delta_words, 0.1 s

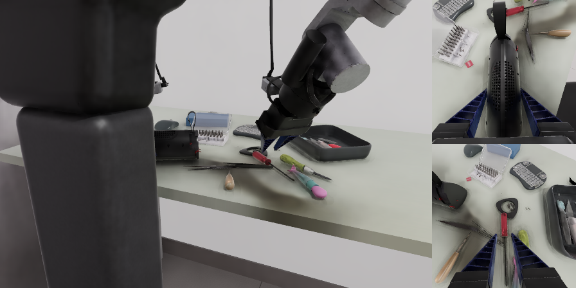R 127 253 727, -27 74 61, 91 0 41, 33. L -150 272 774, 61 79 6, 9 1 -100, 73. Camera 300, 0 32 95, 100 0 0

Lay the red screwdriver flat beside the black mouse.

R left 1 down 11 away 5 tipaway 0 close 2 L right 0 tipaway 0 close 40
